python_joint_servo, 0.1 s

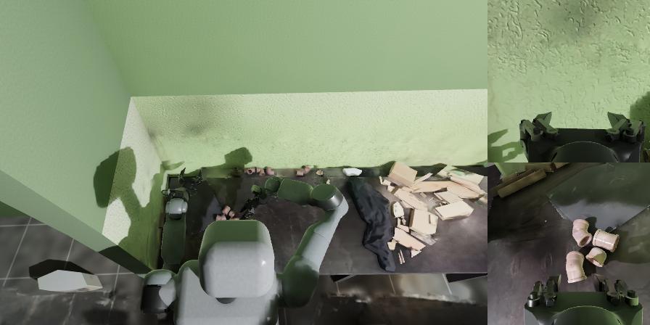R joints 28 56 -104 78 71 -9 -44, 433 -48 74, -20 56 -80, 96 -3 -26, 51. L joints 54 -80 -30 -97 -5 30 8, 653 219 219, 95 -13 -28, -14 -99 -1, 89. Camera -87 -47 1479, 53 -1 -85, -2 -100 1
right.servo_j([0.486, 0.979, -1.809, 1.368, 1.231, -0.149, -0.768])
right.gripper.move(0.051)
left.servo_j([0.944, -1.389, -0.524, -1.691, -0.079, 0.516, 0.139])
left.gripper.move(0.089)

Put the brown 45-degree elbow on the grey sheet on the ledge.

right.servo_j([0.457, 0.997, -1.802, 1.348, 1.232, -0.126, -0.760])
